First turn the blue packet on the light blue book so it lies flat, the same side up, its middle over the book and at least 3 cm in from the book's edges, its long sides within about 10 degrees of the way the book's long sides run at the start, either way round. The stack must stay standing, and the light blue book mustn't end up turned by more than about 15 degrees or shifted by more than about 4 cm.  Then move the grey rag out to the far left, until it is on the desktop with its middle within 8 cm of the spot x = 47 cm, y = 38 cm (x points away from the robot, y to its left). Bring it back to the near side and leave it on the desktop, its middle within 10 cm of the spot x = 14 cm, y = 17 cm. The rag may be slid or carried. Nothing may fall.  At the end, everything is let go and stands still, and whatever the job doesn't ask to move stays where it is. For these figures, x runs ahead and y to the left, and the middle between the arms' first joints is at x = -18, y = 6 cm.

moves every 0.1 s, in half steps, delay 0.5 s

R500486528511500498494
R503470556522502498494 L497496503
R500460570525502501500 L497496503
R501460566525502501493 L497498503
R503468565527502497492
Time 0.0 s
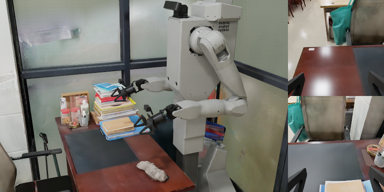C520 R444685732412535468466501594089e596674780 L488685612412535468466501594089e635674674

R504466563524500498500
R500470568526500499493
R498472568527500497493
R497476565525500496500
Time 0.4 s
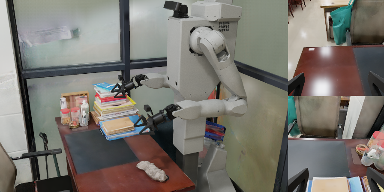C520 R443680741412540474467490594082e594674787 L488685612412535468466501594089e635674674

R492478567526500499493
R491484569529500498493
R492490563525500496500
R488494562527500497493
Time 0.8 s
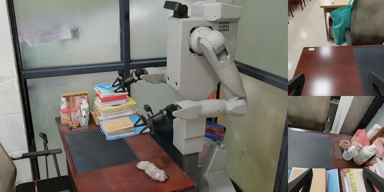C520 R443675755413546483468474591070e591671798 L488685612412535468466501594089e635674674

R486498567531502497493
R489500553525500496500
R484502554527500497493
R482506560532500495493
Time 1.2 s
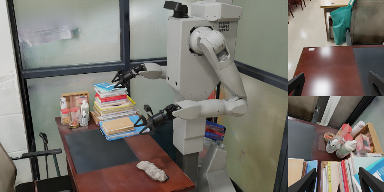C520 R440672769414550493469458585060e587668810 L488685612412535468466501594089e635674674

R488506543523500496500
R487504540524500498493e482480532
R485508552531502497493e477478534
R481508557536502494488
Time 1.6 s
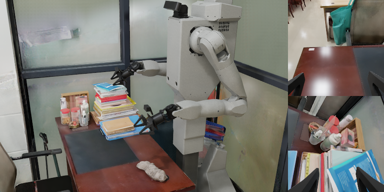C520 R438671780415552503469445578053e582663820 L488685612412535468466501594089e635674674

R478508558538502495492
R483504551536502496489
R483504545534502495493
R485504541524500488489e482516485
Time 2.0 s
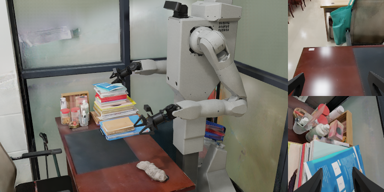C520 R434672791416552516469431565040e577659828 L488685612412535468466501594089e635674674

R485504535513500481493e474508497
R488496521506500489500
R489494519503498486494
R491500518498498478494e470490519
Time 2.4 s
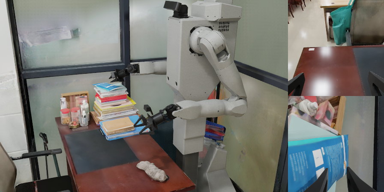C520 R431675804419550531466417543024e574659829 L488685612412535468466501594089e635674674

R487492525501498481500e468496512
R486486514501498492500
R495498507500498489494
R497500507499498487494e482504497
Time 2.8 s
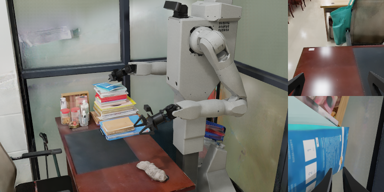C520 R429677809425556536456418536013e570660828 L488685612412535468466501594089e635674674

R493498512499498485500e480510490
R492498510499498487500
R493498508498498489500
R493490508e490508492
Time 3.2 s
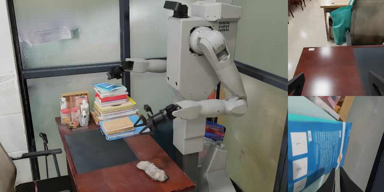C520 R427676814432564536447424537003e564659831 L488685612412535468466501594089e635674674

R497492501e498516482
R500498496
R502502494
hold
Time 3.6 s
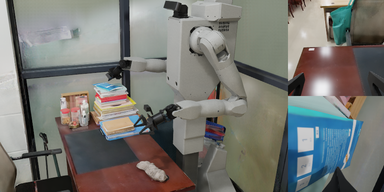C520 R427679815440572534438431537000e561659831 L488685612412535468466501594089e635674674

R503498497
hold
hold
R498520499
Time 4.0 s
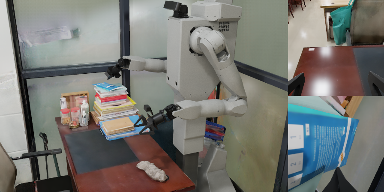C520 R426677817441573535438431537000e559660830 L488685612412535468466501594089e635674674

R496538500
R497530501e511540447
R502532501e515548431
R500530496
R497526497
R497512503e504528450
R497510501e504534442
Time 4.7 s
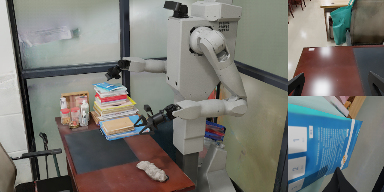C520 R426681817441573534436432536000e560662828 L488685612412535468466501594089e635674674

R500518496
R500522494
R500516500e503518463
R500520500e503520456
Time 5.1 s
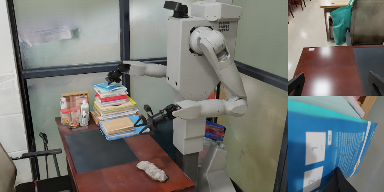C520 R426686816441573534436432536000e563668818 L488685612412535468466501594089e635674674

R503526497
R503522497
R503516497
R505516498
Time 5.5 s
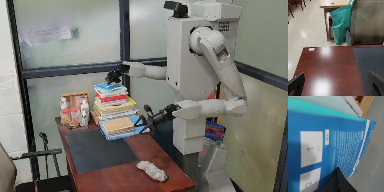C520 R425687817440572534437431536000e563672811 L488685612412535468466501594089e635674674

R505516498
R505514498
R505512498
R505510498
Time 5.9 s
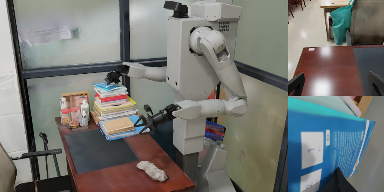C520 R424688817439571535439430536000e563674806 L488685612412535468466501594089e635674674

R505508498
R505508498
R503506497
R503506497
R503506497
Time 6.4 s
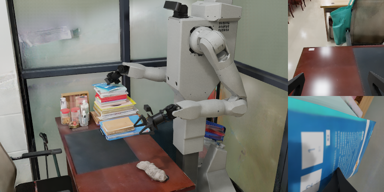C520 R424688817439571535439430536000e563674806 L488685612412535468466501594089e635674674

R503504497
R503504497
R503504497
R503504497
R503504497
R503504497
R503504497
R508506490
R511508483
R518508468
R525508456e519514460
R527510450e523518451
R528510448495498496500
R527510446495498496500
R528510448495498496500e520512456
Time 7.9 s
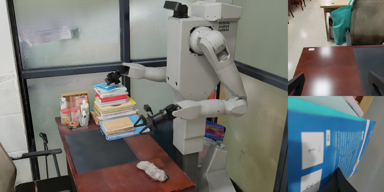C520 R425689816439571536439429536000e563675805 L488685612412535468466501594089e635674674

R521494467e512512457
R512480479495498496500
R503466491
R497454501
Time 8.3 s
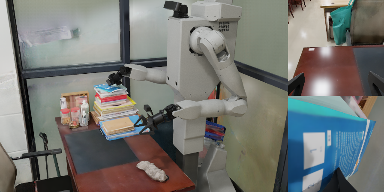C520 R428689809439570537439429535000e566677798 L488685612412535468466501594089e635674674

R513436481502500505500e502506477
R532420459505500510500e519508460
R538434450510496525514
R534456455515492533509
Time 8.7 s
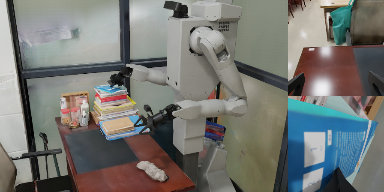C520 R432688803441573534437432537000e568679793 L488685612412535468466501594089e635674674

R543482469518494532513e606486450
R546484468518494532506e607478448
R542482462517494534512
R540484466518494532509
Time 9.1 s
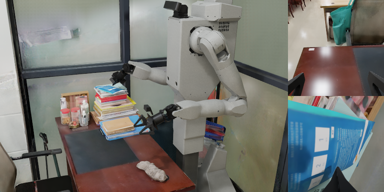C520 R437681796440573533436432536001e572679789 L488685612412535468466501594089e635674674

R525484490514498520505
R519484494512498519513
R513478494514498526513e540478513
R515484488512496526507e537478516
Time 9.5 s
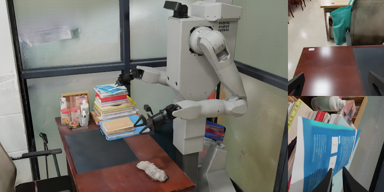C520 R445680787425556535450417526017e590676780 L488685612412535468466501594089e635674674

R512492496508498514500
R507484503510500514512
R502474501510500519512
R503476499508498518507
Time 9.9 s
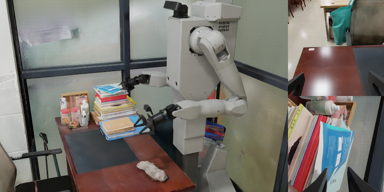C520 R451680781416541536463409517031e603671777 L488685612412535468466501594089e635674674

R504478495509498516500e509492516
R505482498510498514500e510492519
R503482497510498514500
R499476502507498515500
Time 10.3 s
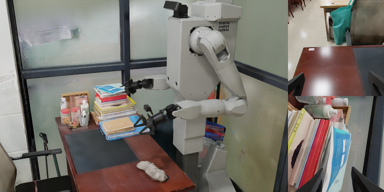C520 R454684778413535535467406514040e608668778 L488685612412535468466501594089e635674674

R496474505505500510500
R496472505504500508500
R493468506505500508500
R493470508505500508500
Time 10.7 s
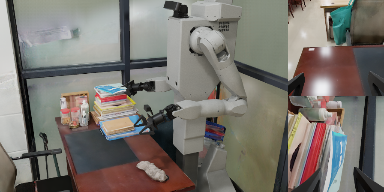C520 R456684775410527535476404511046e611667777 L488685612412535468466501594089e635674674

R493470508505500508500
R493468506505500508500
R494478504504500506500
R497486503
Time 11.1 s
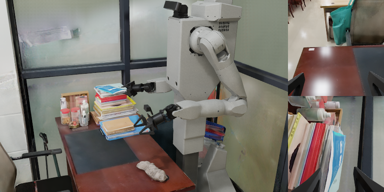C520 R456684775410524535478403510046e612666777 L488685612412535468466501594089e635674674

R497492501
R497494501
R497496501
hold
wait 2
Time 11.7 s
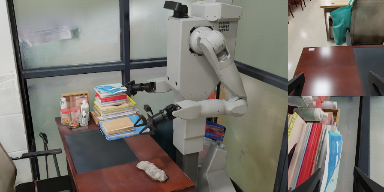C520 R456683775409522535480402508046e612666777 L488685612412535468466501594089e635674674

hold
R493512502504504512500
R487526501509508522500
R483546505508512520500
R477540504507512522500e465524474
R469522508503510514500e458524493
R467512513501508503500
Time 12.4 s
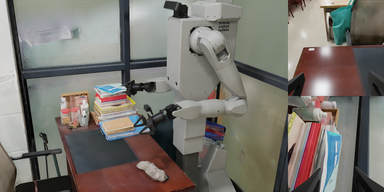C520 R456681776408518536483402506046e611667777 L488685612412535468466501594089e635674674

R469502514500508500500
R483502506
R486504503498504499495
R487504506498504499495
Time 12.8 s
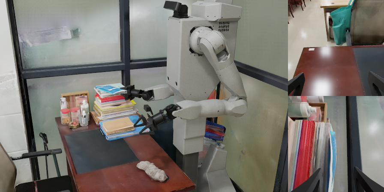C520 R453687777410502543498400501046e609669771 L488685612412535468466501594089e635674674

R486506510
R485502507498504499500
R485502507
R485504507498504499500
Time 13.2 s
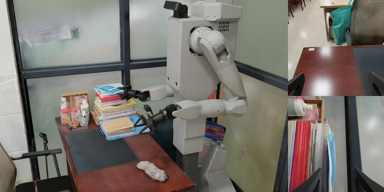C520 R448687779412499547501400500045e602673771 L488685612412535468466501594089e635674674

R490502505
R496502500500502500460
R500504500501500498460
R500504500499500497476
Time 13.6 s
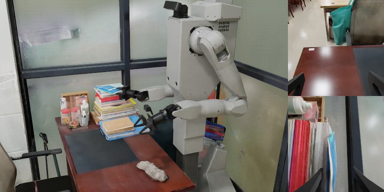C520 R446687781413500549500400500041e600674770 L488685612412535468466501594089e635674674

R500502500500500500495
hold
hold
hold
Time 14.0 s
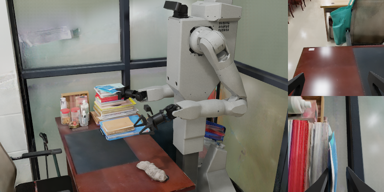C520 R444688782413500550500400500015e598675770 L488685612412535468466501594089e635674674

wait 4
R505488504500496500497
R510478508500490500497
R522476521500476500497
R537486537503464499497
R545494546505460498497
R543496544505460498497
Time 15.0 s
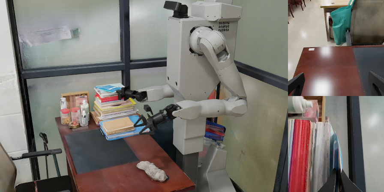C520 R444688782413500550500400500005e598674771 L488685612412535468466501594089e635674674

R537494539503460499497
R534496540503460499497
R532498542503460499497
R532502542503460499497e522446568
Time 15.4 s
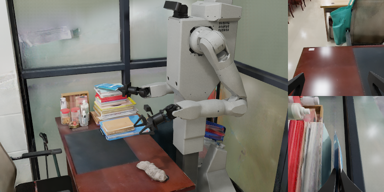C520 R447684786406500533500400502005e605669782 L488685612412535468466501594089e635674674

R529506543503460499497e515456552
R528510546501462498497
R524514545501462496497
R519510546503460497497e485478546
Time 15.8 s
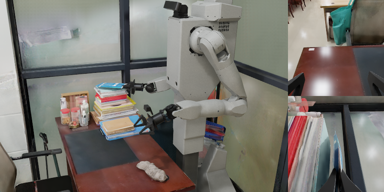C520 R454683794400500506500400501005e613657802 L488685612412535468466501594089e635674674

R515508551503460499497e479494528
R513512545500466500497
R505512521500478500497
R501508522503480499497e477514504
